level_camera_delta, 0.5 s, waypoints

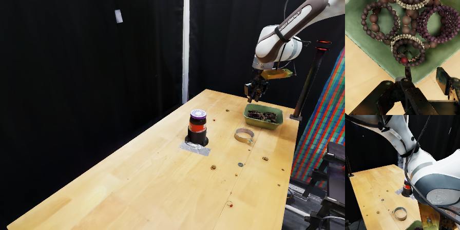R 418 391 837, -2 100 1, -95 -2 -31, 42. Camera 484, 0 50 87, 100 1 0

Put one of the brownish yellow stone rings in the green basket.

R426512535499501497499
